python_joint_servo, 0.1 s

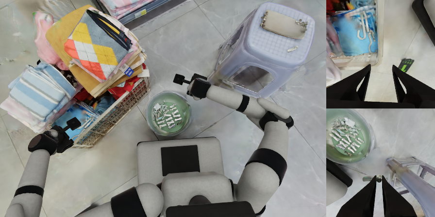R joints -49 34 -60 -114 23 88 -17, 436 -97 343, 26 -7 -96, 87 -41 26, 13. L joints -72 102 -88 -103 18 26 -56, 214 510 382, -7 0 -100, -76 -65 5, 50. Camera 137 86 1249, 22 -2 -98, -8 -100 0
right.servo_j([-0.853, 0.588, -1.051, -1.998, 0.402, 1.527, -0.291])
right.gripper.move(0.013)
left.servo_j([-1.257, 1.785, -1.542, -1.795, 0.306, 0.447, -0.986])
left.gripper.move(0.050)

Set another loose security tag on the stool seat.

right.servo_j([-0.983, 0.708, -1.064, -2.001, 0.412, 1.467, -0.389])
right.gripper.move(0.007)
